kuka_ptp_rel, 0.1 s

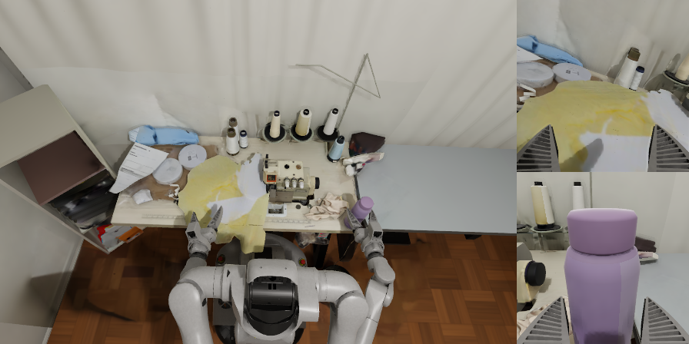R joints -119 3 46 -150 22 -35 30, 387 -422 125, 94 0 -35, 0 -100 0, 96. L joints 142 -17 -9 -168 -17 32 -11, 354 258 138, 93 0 -37, 12 -95 30, 119. Camera -161 46 1324, 52 0 -85, 3 -100 2

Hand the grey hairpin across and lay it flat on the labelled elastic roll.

R: PTP_REL {A1 0.01, A2 -0.11, A3 -0.10, A4 -0.09, A5 -0.08, A6 -0.17, A7 -0.09}
R: GRIP(98.4)
L: GRIP(118.2)
